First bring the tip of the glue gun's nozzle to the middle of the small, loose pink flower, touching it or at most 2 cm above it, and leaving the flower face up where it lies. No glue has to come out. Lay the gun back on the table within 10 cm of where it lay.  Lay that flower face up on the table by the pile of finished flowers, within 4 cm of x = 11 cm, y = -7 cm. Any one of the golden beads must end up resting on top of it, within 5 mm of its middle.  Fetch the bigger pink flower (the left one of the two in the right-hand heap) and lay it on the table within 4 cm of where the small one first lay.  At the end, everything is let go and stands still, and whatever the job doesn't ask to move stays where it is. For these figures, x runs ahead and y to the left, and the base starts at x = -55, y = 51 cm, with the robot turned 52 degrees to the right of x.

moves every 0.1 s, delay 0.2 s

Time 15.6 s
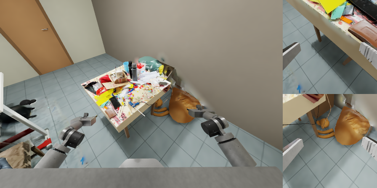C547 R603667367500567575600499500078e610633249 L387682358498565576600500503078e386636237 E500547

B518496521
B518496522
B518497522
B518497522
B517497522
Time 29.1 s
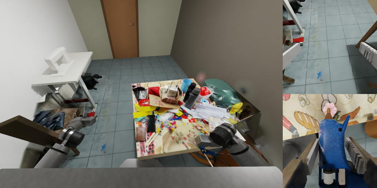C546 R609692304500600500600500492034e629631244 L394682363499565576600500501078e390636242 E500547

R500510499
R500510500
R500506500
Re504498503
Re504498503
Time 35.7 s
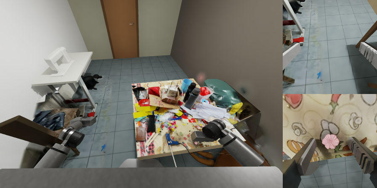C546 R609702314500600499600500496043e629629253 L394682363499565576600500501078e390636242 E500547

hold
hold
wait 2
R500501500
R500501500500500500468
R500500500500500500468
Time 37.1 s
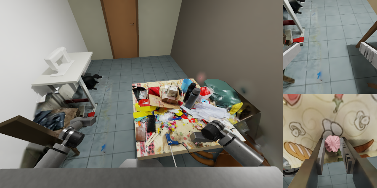C546 R609704314500600499600500496018e630628254 L394682363499565576600500501078e390636242 E500547

R500487500e508496502
R501493500e507497502
R501499500
R500500499
hold
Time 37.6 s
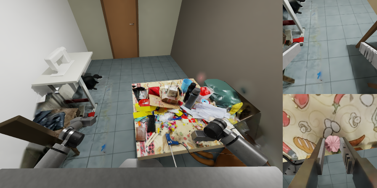C546 R609699314500600499600500496018e632627255 L394682363499565576600500501078e390636242 E500547

hold
R495500505
R491500509
R480500519
R471500527
R462499535
R457499540
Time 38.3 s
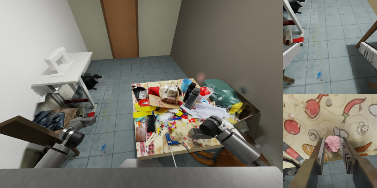C546 R604699319500600499600500496018e627627261 L394682363499565576600500501078e390636242 E500547

R458499539
R461499536
R473505524
R485510513
R494511504
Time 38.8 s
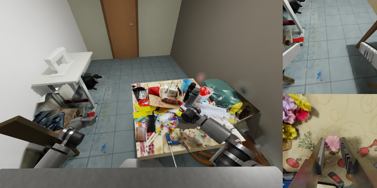C546 R582700339500600500600500496018e610622279 L393682363499565576600500502078e390636242 E500547

R498509501
R499505500500500500514
R499501500500500500512
hold
hold
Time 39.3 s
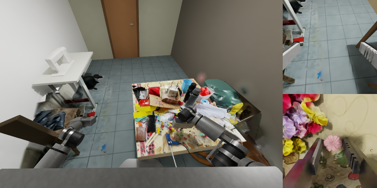C546 R582704340500600499600500495029e606620282 L394682363499565576600500501078e390636242 E500547

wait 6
R500495500
R501489500
R512485496500500500494
R524484492500501500494
R533494489500501500490
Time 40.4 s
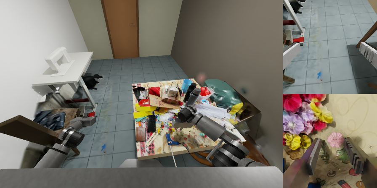C546 R582699340500600500600500497027e609621280 L394682363499565576600500501078e390636242 E500547

R536503488500500500491
R523508492
R510511496
R502506499
hold
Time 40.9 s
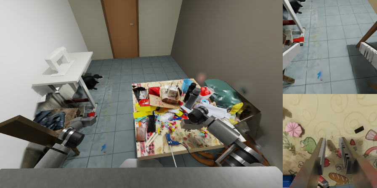C546 R596700335500600500600500495017e618623276 L394682363499565576600500501078e390636242 E500547

hold
hold
R501504501500500500494
R500507502500500500494
R500507502
R499507501
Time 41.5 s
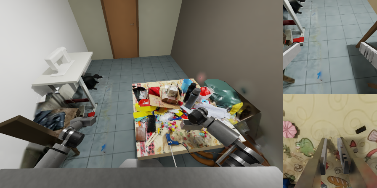C546 R597702335500600499600500495013e618623275 L394682363499565576600500501078e390636242 E500547

R499504500
hold
hold
hold
R500501500
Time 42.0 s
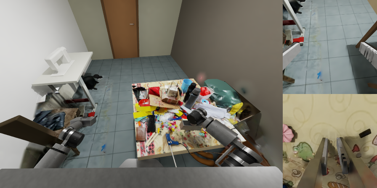C546 R596704336500600499600500495012e617623276 L394682363499565576600500501078e390636242 E500547

hold
hold
hold
hold
hold
R500501500
hold
hold
hold
hold
hold
R500501500
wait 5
R500501500500500500488
R500501500500500500488
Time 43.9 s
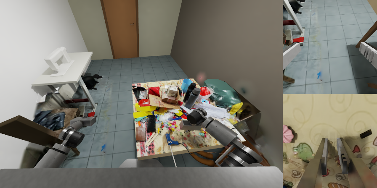C546 R596704336500600499600500495012e617623276 L394682363499565576600500501078e390636242 E500547

hold
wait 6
R500494500
R500489500
R488484503
R476481507
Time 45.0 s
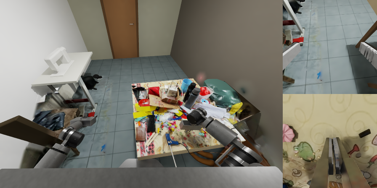C546 R595702336500600499600500496003e615622277 L394682363499565576600500501078e390636242 E500547

R466487510
R463495510
R477504506
R492511503
R500508500
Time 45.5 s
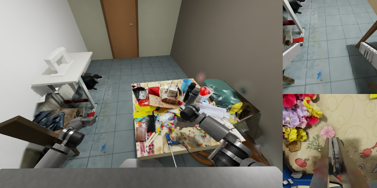C546 R582698339500600499600500496003e609621281 L394682363499565576600500501078e390636242 E500547

hold
hold
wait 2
R501504501
R502507502
R501505501
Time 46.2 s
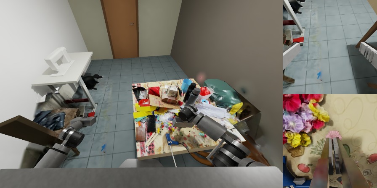C546 R582700340500600499600500495003e607620282 L394682363499565576600500501078e390636242 E500547

hold
hold
hold
R500500500500500500514
R500500500500500500507
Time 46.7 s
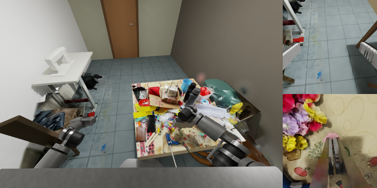C546 R582702340500600499600500495003e607620282 L394682363499565576600500501078e390636242 E500547

hold
hold
hold
hold
hold
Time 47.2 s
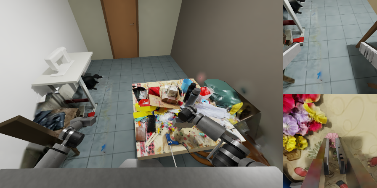C546 R582702340500600499600500495009e607620282 L394682363499565576600500501078e390636242 E500547

R500492500
R500485500
R501483500
R501482500
R500490500
R500497501
hold
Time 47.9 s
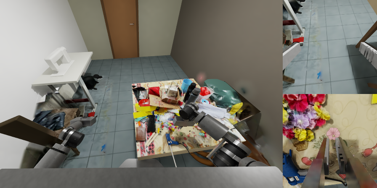C546 R581695340500600499600500496009e608620282 L394682363499565576600500501078e390636242 E500547

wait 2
R505500501500504500500
R509500501500509500500
R521500502500519500506
R531500503500527500506
R537499504500532500507
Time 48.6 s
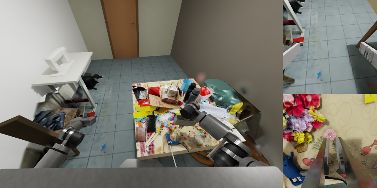C546 R584694340499600499599501485011e610620282 L394682363499565576600500501078e390636242 E500547

R540499504500535500505
R541499504500536500507
R542499504500536500506
R542499504500536500507
R542499505500536499506
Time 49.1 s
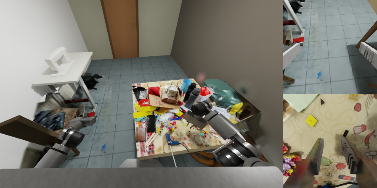C546 R604694342499600500570501429024e617621280 L394682363499565576600500501078e390636242 E500547

R540500505500535499508
R539501504501534500507
R527509503501524500500
R516517502500513500500
R507514501500506500500
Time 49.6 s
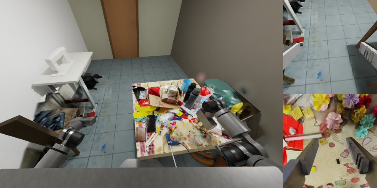C546 R625695344500600500513500401036e623619280 L394682363499565576600500501078e390636242 E500547

R502508501
R500506500
R499506500
R499504500
hold
